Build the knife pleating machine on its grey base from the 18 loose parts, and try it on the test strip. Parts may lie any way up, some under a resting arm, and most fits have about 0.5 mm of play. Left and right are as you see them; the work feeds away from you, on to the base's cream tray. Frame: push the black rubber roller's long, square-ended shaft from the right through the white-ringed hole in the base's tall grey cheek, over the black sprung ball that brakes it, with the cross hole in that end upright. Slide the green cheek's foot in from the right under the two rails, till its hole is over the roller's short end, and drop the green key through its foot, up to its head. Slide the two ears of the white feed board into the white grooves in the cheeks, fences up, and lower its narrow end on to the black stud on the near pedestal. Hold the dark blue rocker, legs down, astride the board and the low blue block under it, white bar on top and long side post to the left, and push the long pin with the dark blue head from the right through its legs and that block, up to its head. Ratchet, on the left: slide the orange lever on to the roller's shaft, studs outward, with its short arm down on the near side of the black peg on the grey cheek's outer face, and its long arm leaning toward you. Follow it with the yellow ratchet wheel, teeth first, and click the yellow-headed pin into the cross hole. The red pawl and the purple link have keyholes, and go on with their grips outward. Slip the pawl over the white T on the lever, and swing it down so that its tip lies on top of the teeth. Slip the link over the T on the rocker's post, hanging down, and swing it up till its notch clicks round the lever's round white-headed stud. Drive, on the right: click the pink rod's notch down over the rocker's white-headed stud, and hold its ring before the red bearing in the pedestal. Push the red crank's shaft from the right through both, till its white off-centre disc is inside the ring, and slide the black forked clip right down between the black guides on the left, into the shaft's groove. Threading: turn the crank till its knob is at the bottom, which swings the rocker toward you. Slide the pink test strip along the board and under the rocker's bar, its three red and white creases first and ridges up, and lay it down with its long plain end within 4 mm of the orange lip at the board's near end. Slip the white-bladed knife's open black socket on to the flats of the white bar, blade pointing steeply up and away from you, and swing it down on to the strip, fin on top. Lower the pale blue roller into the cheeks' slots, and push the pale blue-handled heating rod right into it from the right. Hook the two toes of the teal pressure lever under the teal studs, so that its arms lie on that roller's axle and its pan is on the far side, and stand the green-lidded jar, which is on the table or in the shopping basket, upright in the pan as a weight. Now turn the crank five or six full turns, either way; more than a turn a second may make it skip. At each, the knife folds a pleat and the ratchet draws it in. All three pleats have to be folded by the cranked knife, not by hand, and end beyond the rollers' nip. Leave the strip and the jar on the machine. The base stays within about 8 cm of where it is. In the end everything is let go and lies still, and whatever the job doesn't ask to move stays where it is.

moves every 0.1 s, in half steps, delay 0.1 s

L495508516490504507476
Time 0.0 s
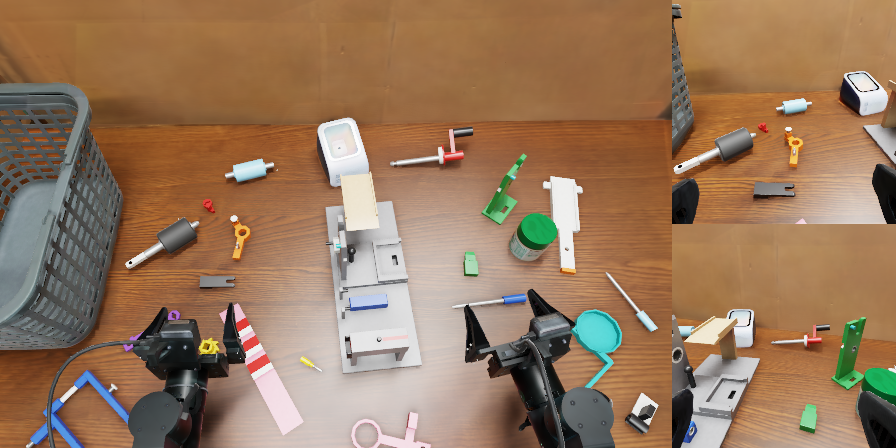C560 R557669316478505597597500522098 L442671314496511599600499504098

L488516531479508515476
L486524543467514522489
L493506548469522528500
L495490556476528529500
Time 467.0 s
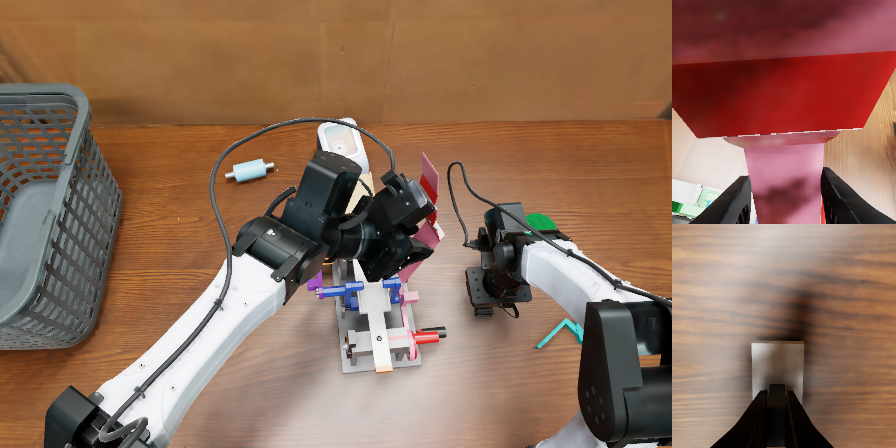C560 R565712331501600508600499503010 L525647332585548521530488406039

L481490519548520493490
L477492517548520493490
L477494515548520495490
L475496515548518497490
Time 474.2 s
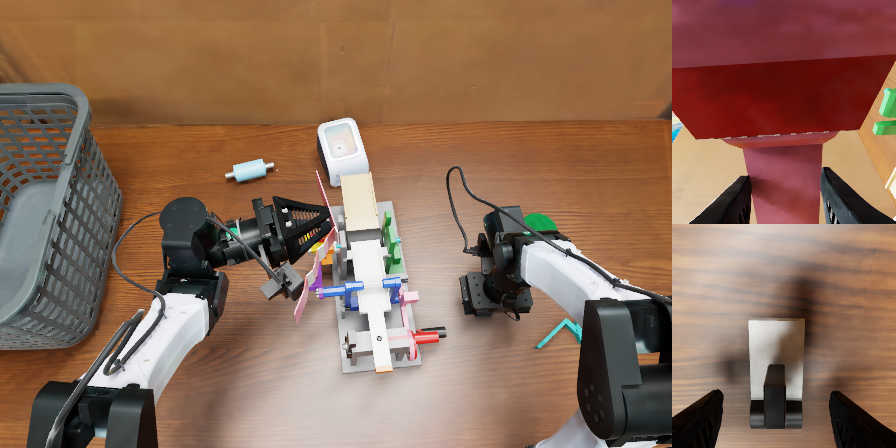C560 R565712327501600501600499503063 L493645339596499528501600501039

R475418521519506515500
R453418515524512531500
R434412508524516543500
R426412500523518549500
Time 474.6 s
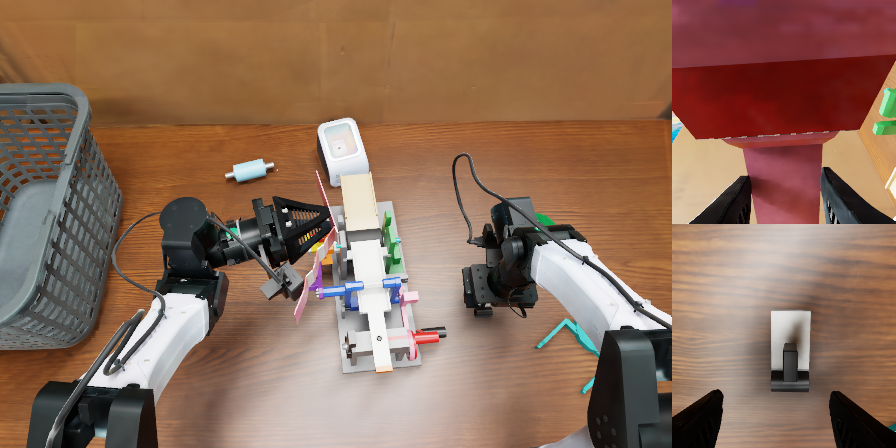C560 R560700329492599511600508499063 L493645339596499528501600501039

R421414488519520551500
R421418480515520551500
R421418478513522553500
R421418480513522553500
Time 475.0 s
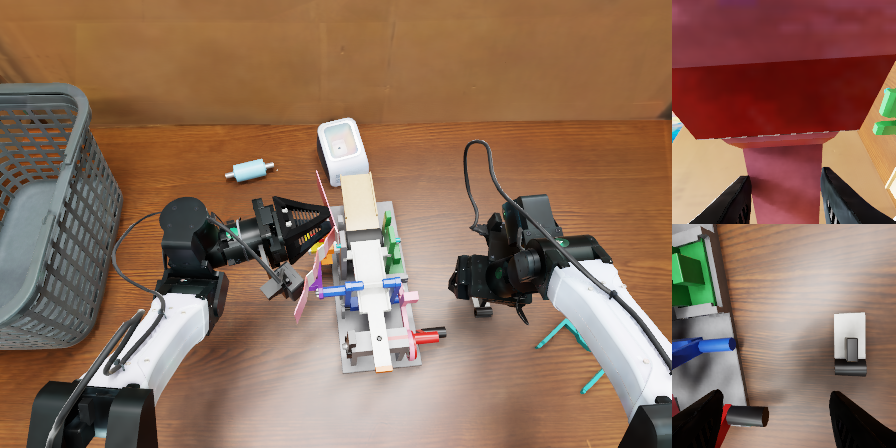C560 R549687328471592524595532493063 L493645339596499528501600501039

R421418482513522555500
R423420480511520555500
R425424478509520554500
R427428476509520554500
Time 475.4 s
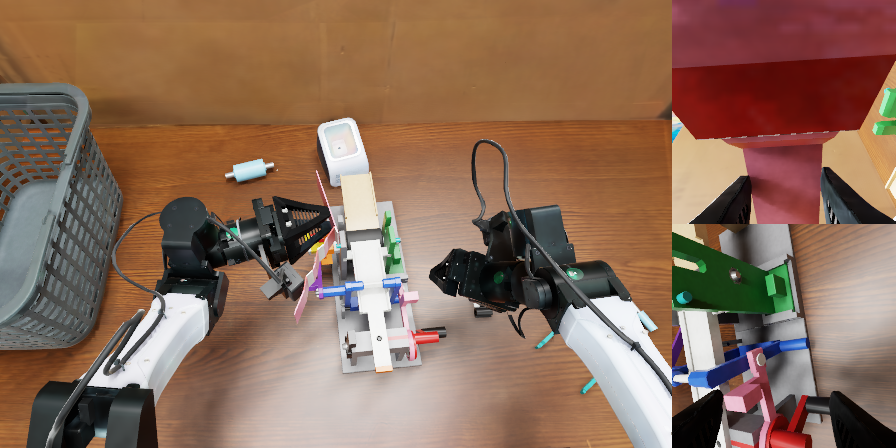C560 R537674327451579538582556490063 L493645339596499528501600501039

R429436476507522554500
R432442474503522554500
R434452473501522552500
R437458475501522552500
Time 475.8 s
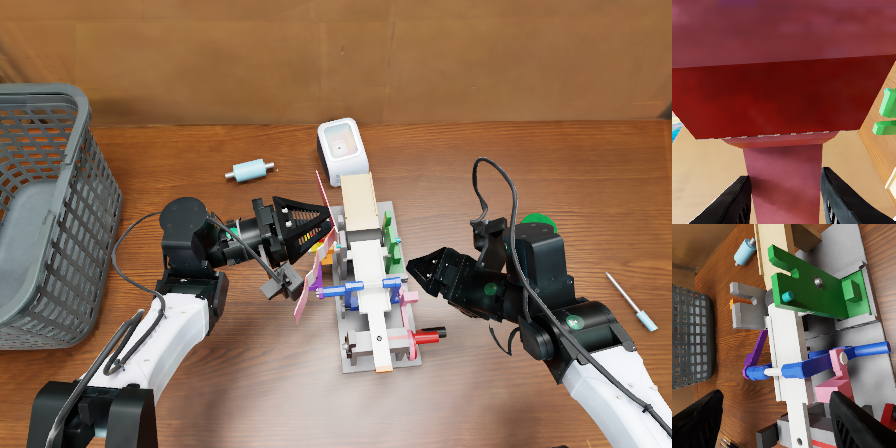C560 R525663324436558550564577493063 L493645339596499528501600501039

R443466477499524550500
R449472483497526548500
R453474488499528548500
R458476492499530548500
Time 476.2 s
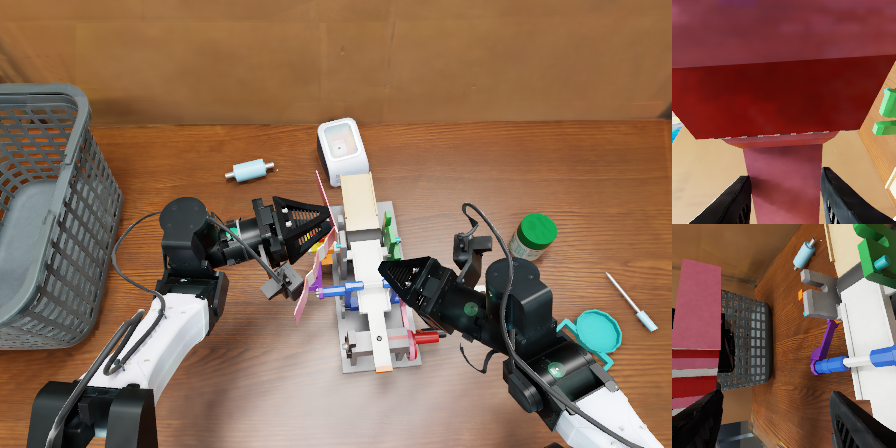C560 R511655320425533557539592497063 L493645339596499528501600501039

R462476496498532546500
R464474500498534544500
R464468504500534544500
R466472508500536544500
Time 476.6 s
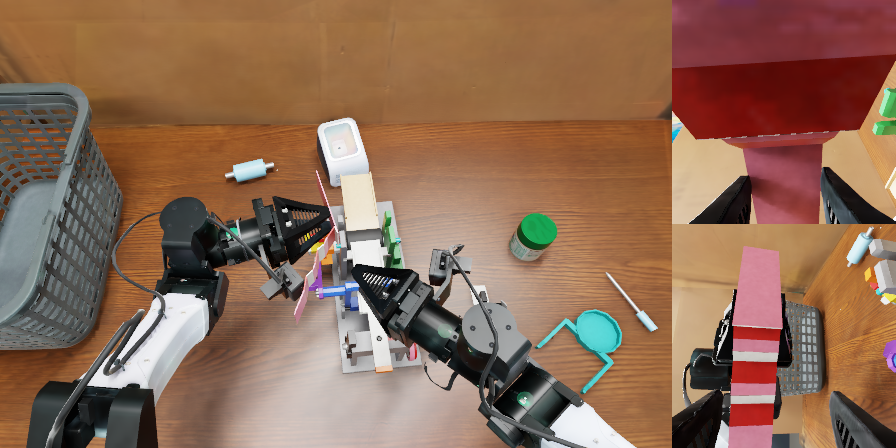C560 R500647316423509564513599502063 L493645339596499528501600501039

R489492515498532528500
R511510521493526510500
R521512521494520502500
R515506513496512502500
